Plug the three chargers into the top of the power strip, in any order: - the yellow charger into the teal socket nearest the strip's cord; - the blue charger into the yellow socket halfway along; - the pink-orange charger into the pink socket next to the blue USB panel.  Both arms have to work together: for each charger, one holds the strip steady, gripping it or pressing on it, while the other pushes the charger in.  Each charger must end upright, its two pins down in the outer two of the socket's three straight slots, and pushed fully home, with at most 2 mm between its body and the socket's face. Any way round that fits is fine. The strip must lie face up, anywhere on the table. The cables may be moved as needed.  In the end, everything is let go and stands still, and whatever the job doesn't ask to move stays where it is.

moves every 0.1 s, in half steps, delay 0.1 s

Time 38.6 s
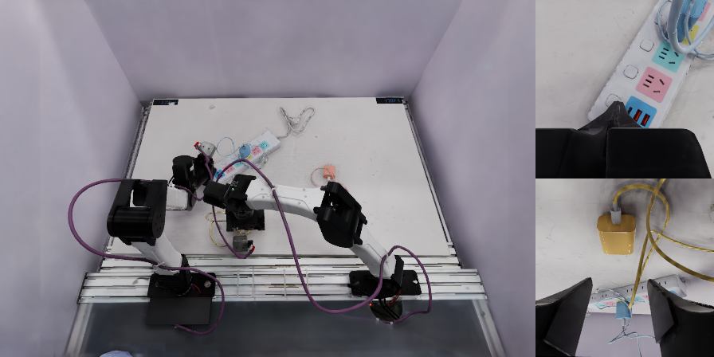C559 R479721352501599517400502495062 L448726397533543584593501463000

R497544499 L498556461475498502500
R489544500503502507500 L498556461475498502500
R486526502504502509500 L498556461475498502500
R482520504504502509500 L498556461475498502500
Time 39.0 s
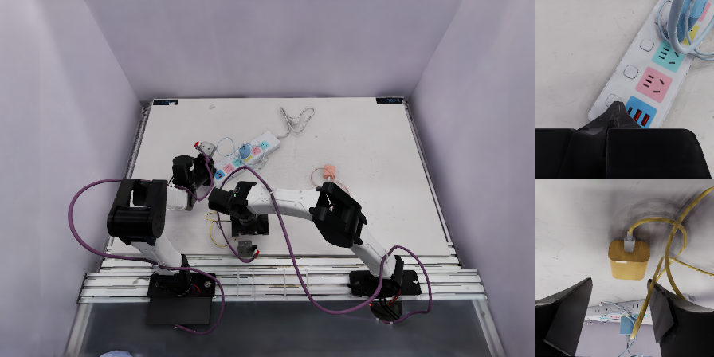C559 R482729351504599516400505494062 L448726397533543584593501463000

R484522503503502507500 L498556461475498502500
R488524503502502506500 L498556461475498502500
R492526501 L498556461475498502500
R492528501 L498556460475498502500
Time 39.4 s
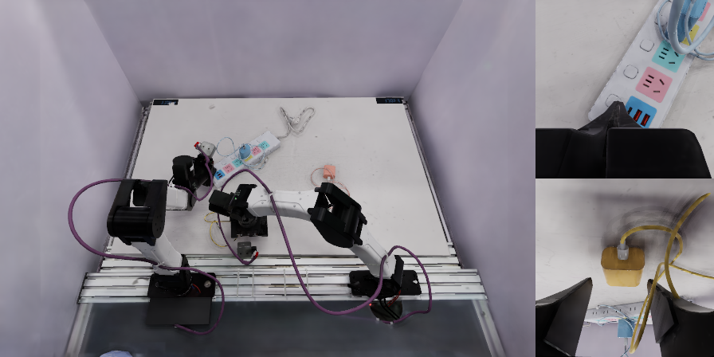C559 R481731351501599517400502494062 L448726397533543584593501463000

R494530501 L498556461475498502500
R494532501 L498556461475498502500
R496532500 L498556461475498502500
R496526500 L498556461475498502500
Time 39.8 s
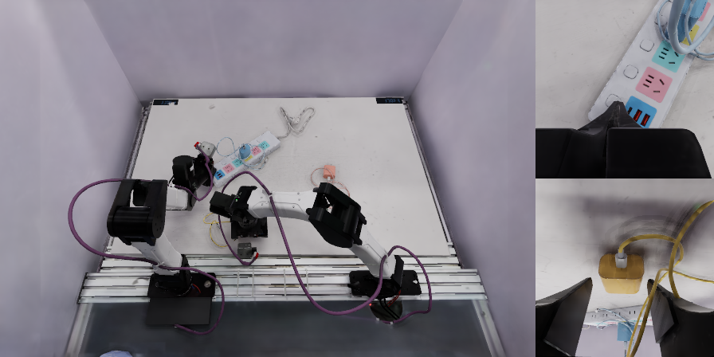C559 R481733351500599517400501494062 L448726397533543584593501463000

R496520500 L498556461475498502500
R496516500 L498556461475498502500
R496514500 L498556461475498502500
R497514499 L498556460475498502500
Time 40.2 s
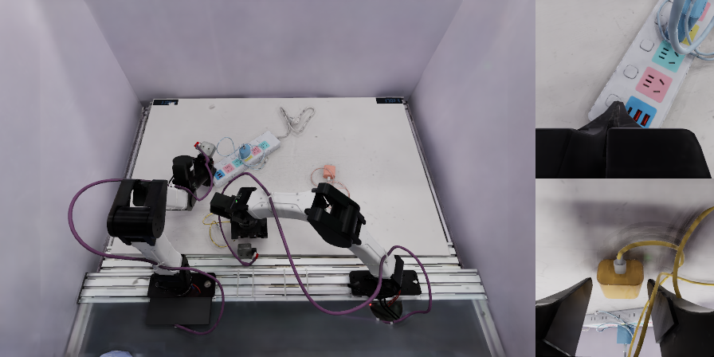C559 R480735351500599517400501494062 L448726397533543584593501463000

R497514499 L498556461475498502500
R497514499 L498556461475498502500
R500510500 L498556461475498502500
R500504500 L498556461475498502500
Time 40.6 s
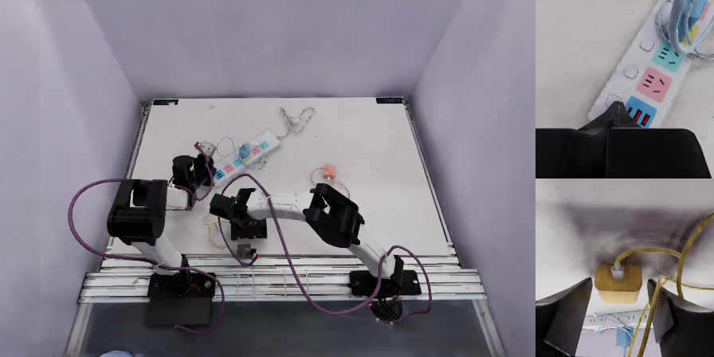C559 R480736351500599517400501494062 L448726397533543584593501463000

L498556460475498502500
L498556461475498502500
L498556461475498502500
L498556461475498502500
